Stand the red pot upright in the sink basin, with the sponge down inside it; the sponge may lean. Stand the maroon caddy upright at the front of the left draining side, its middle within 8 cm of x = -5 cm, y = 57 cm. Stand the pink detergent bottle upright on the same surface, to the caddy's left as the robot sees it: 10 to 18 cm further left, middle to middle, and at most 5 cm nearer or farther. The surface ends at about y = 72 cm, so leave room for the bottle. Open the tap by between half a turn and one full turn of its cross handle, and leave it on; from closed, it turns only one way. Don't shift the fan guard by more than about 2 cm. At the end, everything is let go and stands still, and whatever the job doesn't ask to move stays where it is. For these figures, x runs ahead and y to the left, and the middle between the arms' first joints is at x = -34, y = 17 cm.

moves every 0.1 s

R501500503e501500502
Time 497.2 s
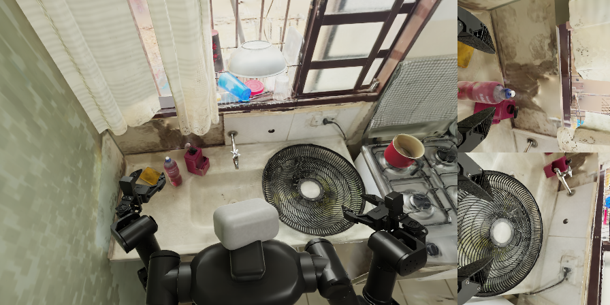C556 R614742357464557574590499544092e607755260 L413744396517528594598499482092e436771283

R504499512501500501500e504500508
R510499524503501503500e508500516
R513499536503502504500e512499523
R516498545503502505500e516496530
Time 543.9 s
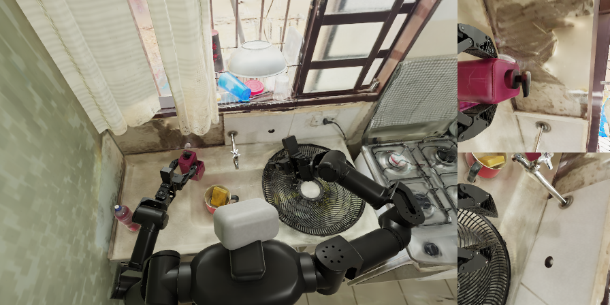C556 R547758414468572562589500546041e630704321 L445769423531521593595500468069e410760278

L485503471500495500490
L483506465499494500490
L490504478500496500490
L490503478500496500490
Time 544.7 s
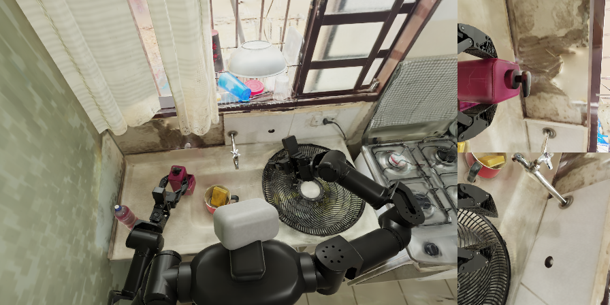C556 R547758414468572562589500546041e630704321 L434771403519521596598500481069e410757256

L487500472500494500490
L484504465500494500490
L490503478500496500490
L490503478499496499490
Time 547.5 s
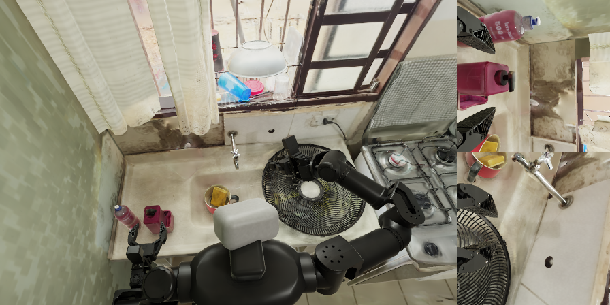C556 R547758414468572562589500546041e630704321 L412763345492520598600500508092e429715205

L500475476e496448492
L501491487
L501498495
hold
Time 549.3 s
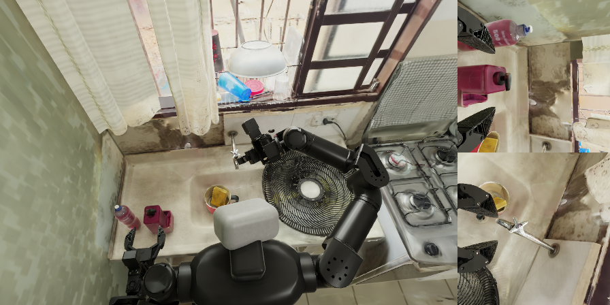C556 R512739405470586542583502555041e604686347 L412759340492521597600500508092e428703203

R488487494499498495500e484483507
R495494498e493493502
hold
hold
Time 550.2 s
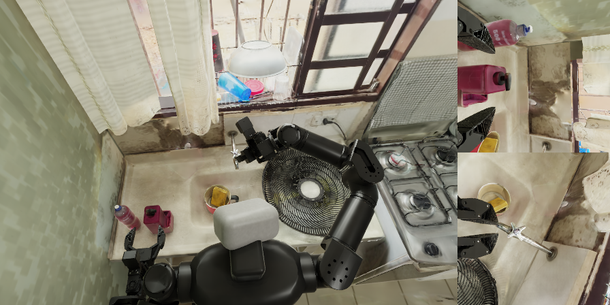C556 R509738405472587542583500556007e600683349 L412759340492521597600500508092e428703203

R496513505500500500487
R496513506
R495513505
R495513505
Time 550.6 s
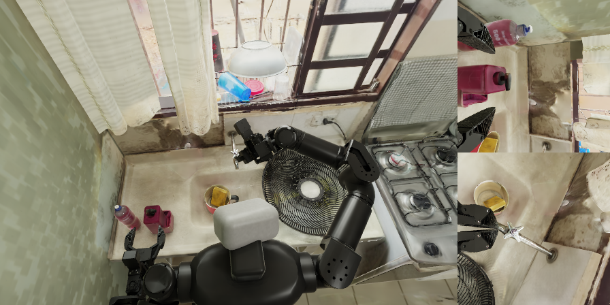C556 R508743407472587542583499556000e598686350 L412759340492521597600500508092e428703203

R496513505
R496514505
R496513506
R497512505
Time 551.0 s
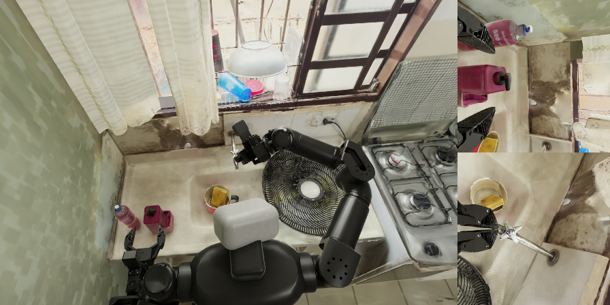C556 R506747409472587542583500556000e597688351 L412759340492521597600500508092e428703203

R498511506
R504507506
R509503507
R510501510
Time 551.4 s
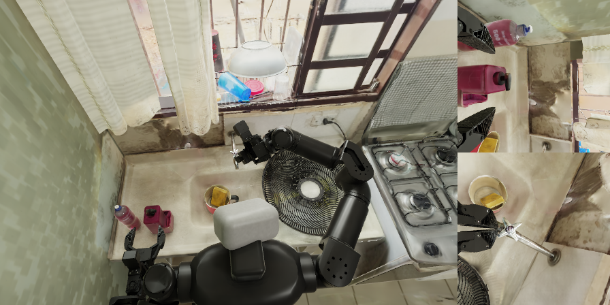C556 R507750411472587541582500557000e597689352 L412759340492521597600500508092e428703203

R509500513
R507499515
R504499516
R500498516
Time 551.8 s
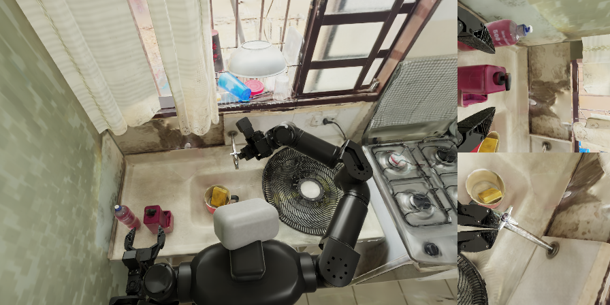C556 R510751416472587541583500556000e596689352 L412759340492521597600500508092e428703203

R498497516
R496497515
R493497515
R488498511
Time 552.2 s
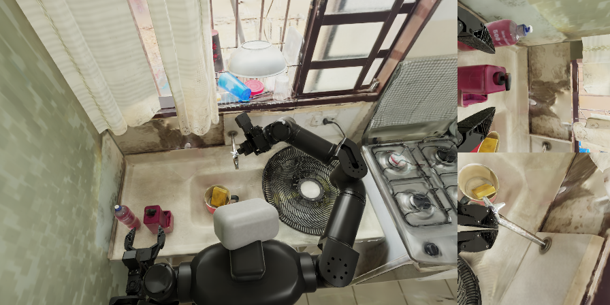C556 R509750421473587542583499555000e592688353 L412759340492521597600500508092e428703203

R486499507
R485500504
R485500502
R483501498
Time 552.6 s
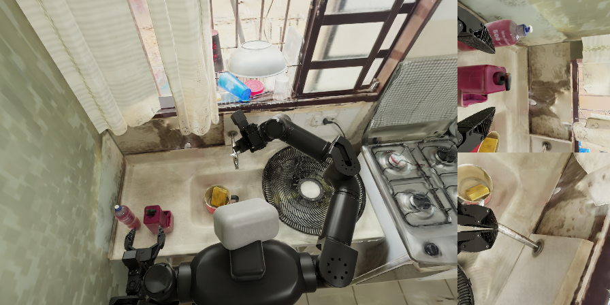C556 R504749425473586543584499555000e587687355 L412759340492521597600500508092e428703203

R482501495
R483502491
R485503489
R488503487
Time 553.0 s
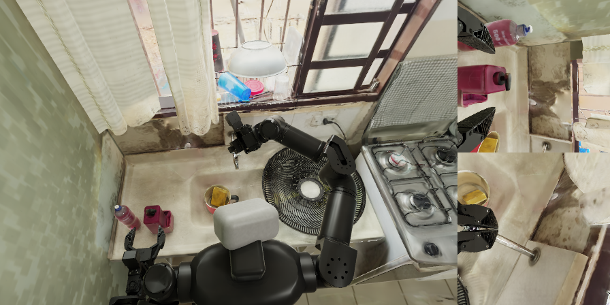C556 R499748422473586543584499555000e584687356 L412759340492521597600500508092e428703203

R489504485
R493504484
R495504483
R499503483
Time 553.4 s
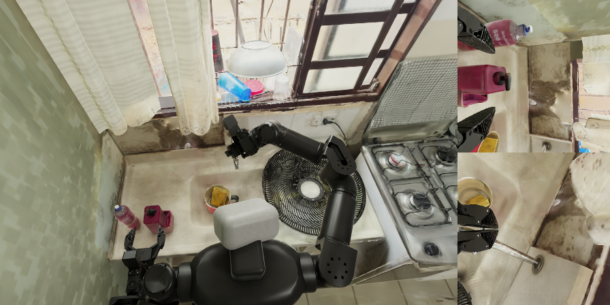C556 R496749417472586543583499555000e585688356 L412759340492521597600500508092e428703203

R501503484
R505503484
R508505484
R509504486
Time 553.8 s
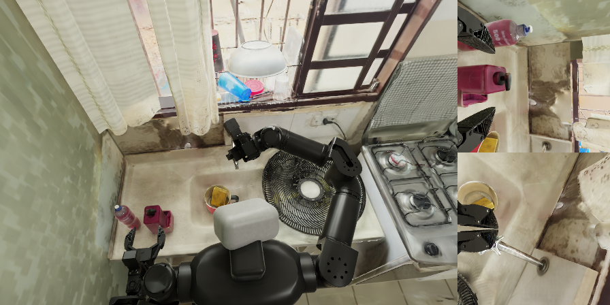C556 R498748412472586543583500556000e589688355 L412759340492521597600500508092e428703203

R510503488
R509498491
R507493493
R504489495
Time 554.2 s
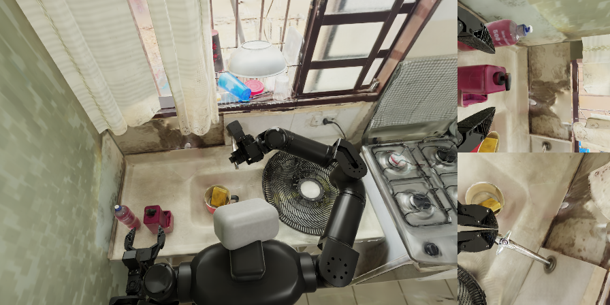C556 R501747409473587541583500556000e592688353 L412759340492521597600500508092e428703203

R503487495
R503486495500500501540
R503485496500500501540
R503485497501500500536
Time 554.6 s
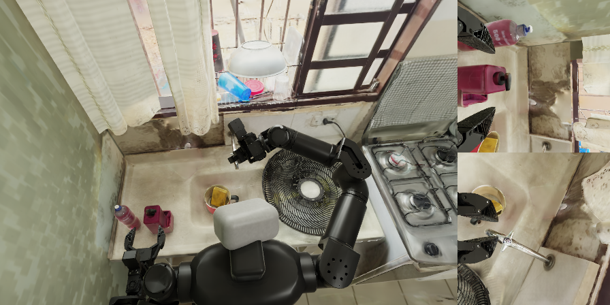C556 R502742407472587541583500556030e594686352 L412759340492521597600500508092e428703203

R503485497501500500517
R502487497500500500506
R502488498
R501493499
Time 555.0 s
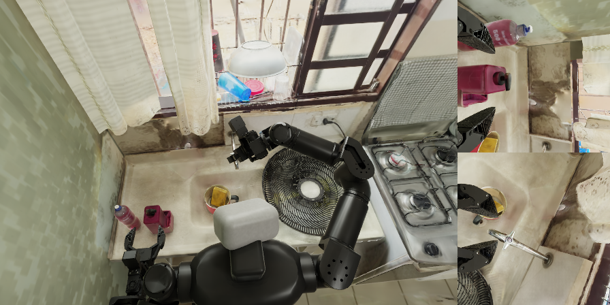C556 R503738406472587541583500556041e594683352 L412759340492521597600500508092e428703203

R500497500
hold
hold
hold
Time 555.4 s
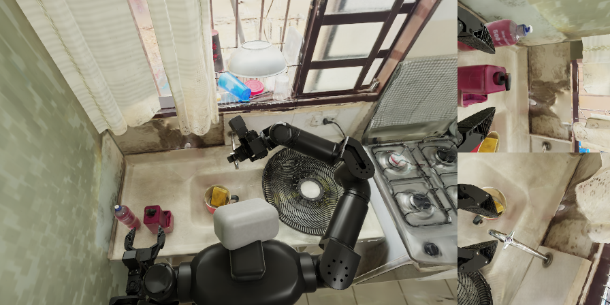C556 R503737406472587541583500556041e594683352 L412759340492521597600500508092e428703203

hold
hold
hold
hold
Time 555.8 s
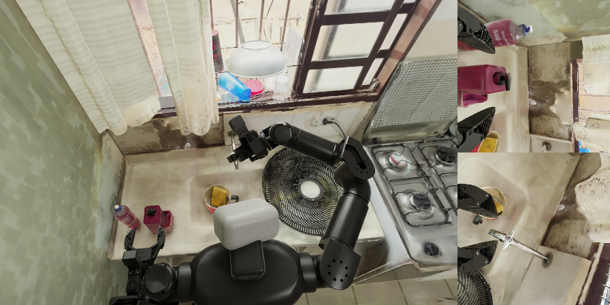C556 R503737406472587541583500556041e594683352 L412759340492521597600500508092e428703203

hold
hold
hold
hold
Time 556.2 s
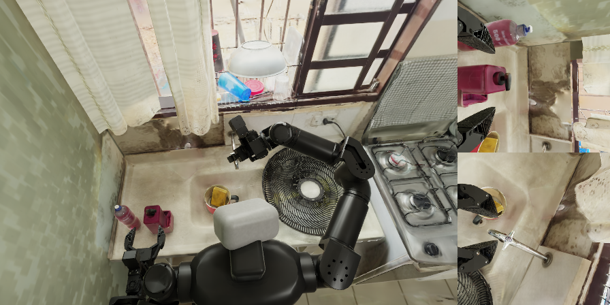C556 R503737406472587541583500556041e594683352 L412759340492521597600500508092e428703203

done
